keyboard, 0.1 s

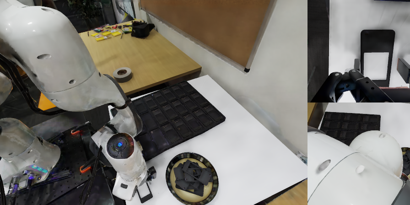R -116 679 184, 0 100 -1, 90 0 44, 63. Camera 696, -7 71 70, 100 10 0

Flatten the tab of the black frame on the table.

> d2 w10
